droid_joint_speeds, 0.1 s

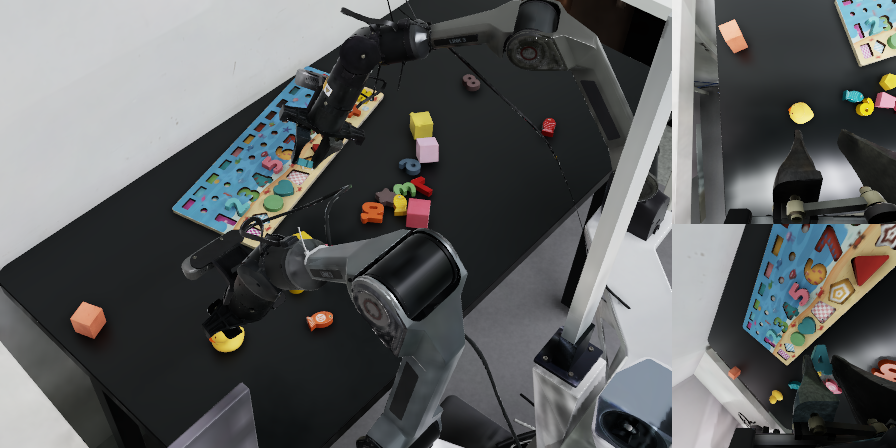R joints 25 123 -98 16 47 62, 449 -39 97, 23 37 -90, -68 -61 -42, 27. L joints -4 83 -38 -10 23 11, 309 261 104, 42 -9 -90, -15 -99 3, 49. Camera -267 723 1117, 43 -50 -75, -77 -64 -1

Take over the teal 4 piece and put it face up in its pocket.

[0.23, 0.32, -0.32, -1.03, -0.17, -0.19, 1.00, -0.01, 0.00, 0.00, -0.03, 0.00, 0.04, 0.51]
